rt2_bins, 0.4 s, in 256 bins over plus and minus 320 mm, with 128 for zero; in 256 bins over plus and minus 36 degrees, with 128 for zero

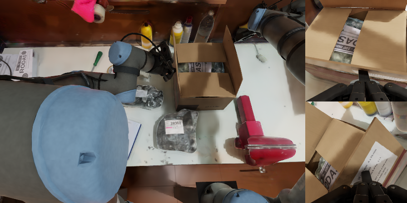R 707 -418 267, 19 60 -77, 53 -73 -44, 0. L 536 -112 268, 27 -68 -68, -96 -25 -13, 1. Camera 82 6 890, 44 -3 -90, -3 -100 2

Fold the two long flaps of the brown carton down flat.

0 128 135 123 134 126 135 255 128 119 127 130 127 130 255
